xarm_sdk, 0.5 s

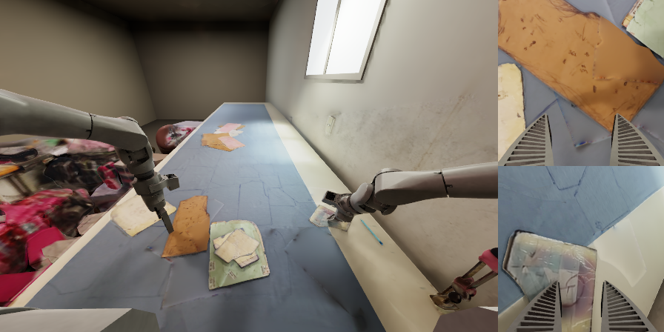R 420 -385 36, 58 -13 -80, 67 -49 56, 62. L 321 376 81, 0 -1 -100, -69 -72 0, 94. Base. Camera -120 25 611, 87 0 -50, 0 -100 0
right.set_servo_cartesian([419.6, -385.1, 36.3, 145.0, -11.5, 61.9])
right.set_gripper_position(438)
left.set_servo_cartesian([320.6, 376.2, 80.8, 179.8, -0.3, -43.6])
left.set_gripper_position(667)
base.move(0.0, 0.0, 0.0)

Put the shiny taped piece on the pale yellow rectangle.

right.set_servo_cartesian([404.6, -413.1, 49.4, 163.8, -5.9, 59.8])
right.set_gripper_position(732)
left.set_servo_cartesian([320.6, 376.6, 81.6, 179.9, -0.3, -43.5])
left.set_gripper_position(678)
